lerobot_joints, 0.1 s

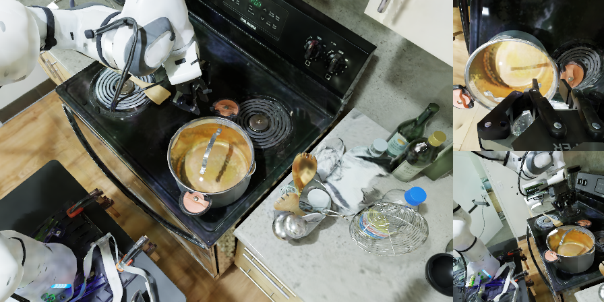R joints 2 -1 -3 -130 -14 133 86, 533 -45 230, 8 -18 -98, 98 20 4, 37. Camera 208 -416 936, 34 29 -89, 66 -75 1
{"j1.pos": 2.1, "j2.pos": -0.8, "j3.pos": -3.5, "j4.pos": -130.2, "j5.pos": -14.5, "j6.pos": 132.8, "j7.pos": 85.8, "grip.pos": 43}

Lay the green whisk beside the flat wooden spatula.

{"j1.pos": 0.6, "j2.pos": -1.0, "j3.pos": -4.7, "j4.pos": -131.4, "j5.pos": -22.7, "j6.pos": 134.3, "j7.pos": 88.8, "grip.pos": 42}
